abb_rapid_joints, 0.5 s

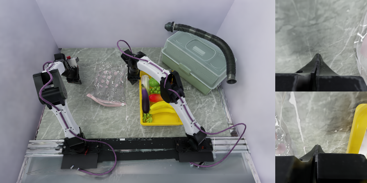R joints 39 144 132 -65 5 41, 397 27 41, 24 8 -97, -3 -100 -9, 0. L joints 16 117 81 -36 19 11, 412 371 27, 38 -24 -89, -2 -97 25, 0. Camera -206 22 942, 51 -2 -86, -2 -100 1
T_ROB_R: MoveAbsJ [39.4,143.9,132.0,-64.7,5.2,40.5], vmax, fine, tool0;
T_ROB_R: g_MoveTo 0.0;
T_ROB_L: MoveAbsJ [16.3,116.5,80.8,-35.8,19.5,11.3], vmax, fine, tool0;
T_ROB_L: g_MoveTo 0.0;

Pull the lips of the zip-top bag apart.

T_ROB_R: MoveAbsJ [38.7,146.5,133.0,-65.9,5.1,41.9], vmax, fine, tool0;
T_ROB_L: MoveAbsJ [16.7,118.2,80.7,-34.6,22.5,12.5], vmax, fine, tool0;
T_ROB_L: g_MoveTo 0.4;
